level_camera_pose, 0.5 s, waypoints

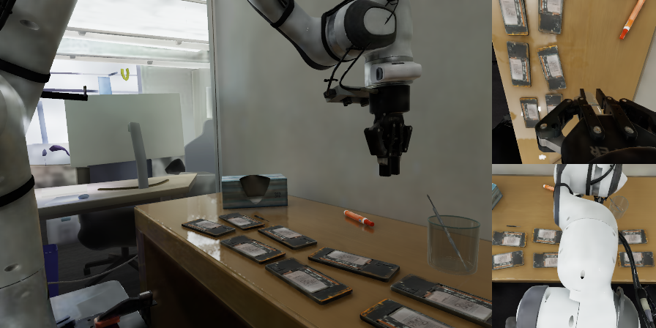R 290 95 659, 1 100 -1, 81 0 59, 28. Camera 272, 0 11 99, 100 4 0
R573524415501600499581500559028

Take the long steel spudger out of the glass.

R591531399500600499597501522029
